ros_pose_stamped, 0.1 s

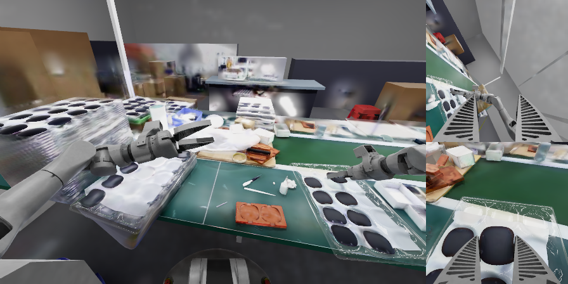R 400 -578 60, 65 6 -76, 9 -100 0, 72. L 261 38 364, 18 -96 20, -48 9 87, 83. Base. Camera -236 24 613, 87 0 -50, 0 -100 0
right_pose: {position: {x: 0.4001, y: -0.5776, z: 0.0597}, orientation: {x: -0.938, y: -0.041, z: -0.345, w: 0.017}}
right_gripper: {position: 0.0722}
left_pose: {position: {x: 0.2610, y: 0.0378, z: 0.3637}, orientation: {x: 0.626, y: -0.091, z: 0.247, w: 0.734}}
left_gripper: {position: 0.0833}
base: {forward: 0.0000, left: 0.0000, turn_left: 0.000}

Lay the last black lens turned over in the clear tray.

right_pose: {position: {x: 0.3995, y: -0.5771, z: 0.0581}, orientation: {x: -0.938, y: -0.042, z: -0.343, w: 0.017}}
right_gripper: {position: 0.0613}
left_pose: {position: {x: 0.2610, y: 0.0379, z: 0.3639}, orientation: {x: 0.626, y: -0.091, z: 0.246, w: 0.734}}
left_gripper: {position: 0.0847}
